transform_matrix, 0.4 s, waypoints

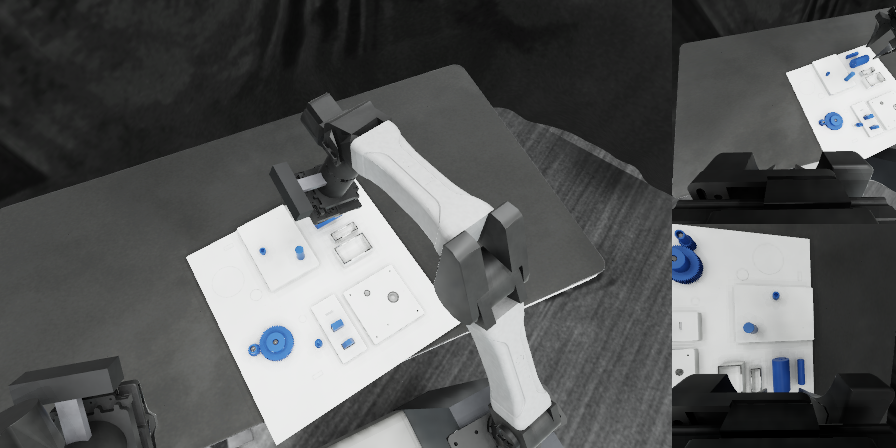R 481 -153 70, 9 35 -93, 99 7 13, 48. L 239 236 175, 55 -15 -82, -26 -96 0, 30. Camera 147 0 762, 38 -18 -91, -43 -90 0
right matrix: -0.113 0.989 0.092 0.481 0.935 0.074 0.348 -0.153 0.337 0.125 -0.933 0.070; gripper: 0.048
left matrix: 0.793 -0.264 0.549 0.239 -0.218 -0.964 -0.149 0.236 0.569 -0.002 -0.822 0.175; gripper: 0.030

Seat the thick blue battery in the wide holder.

right matrix: -0.113 0.989 0.095 0.483 0.935 0.073 0.348 -0.145 0.337 0.128 -0.933 0.050
left matrix: 0.795 -0.262 0.547 0.239 -0.216 -0.965 -0.149 0.236 0.567 0.001 -0.824 0.175; gripper: 0.032
